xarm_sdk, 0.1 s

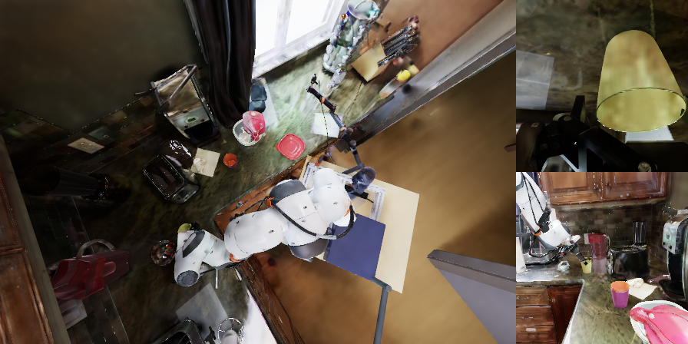R 587 420 77, 49 -18 -85, 33 95 -1, 88. Camera 286 182 988, 8 -21 -97, -92 -38 0
arm.set_servo_cartesian([586.7, 419.5, 76.8, -179.5, 31.5, 161.2])
arm.set_gripper_position(846)

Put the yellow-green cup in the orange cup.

arm.set_servo_cartesian([595.0, 422.8, 74.9, -179.8, 32.1, 160.8])
arm.set_gripper_position(850)
